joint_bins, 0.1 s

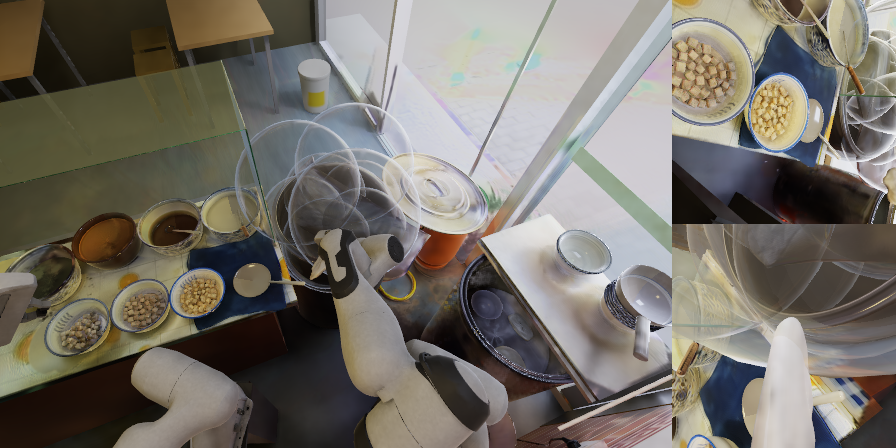R joints -30 -37 66 -154 101 136 36, 373 -30 260, 33 58 -75, -38 -64 -67, 12. L joints 156 85 -116 -122 28 76 25, 160 654 412, 33 -58 -74, 47 -58 67, 11. Camera -154 -25 1219, 56 -2 -83, -2 -100 1

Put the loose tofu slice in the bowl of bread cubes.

127 128 135 132 131 132 131 42 128 128 128 128 128 128 128 43
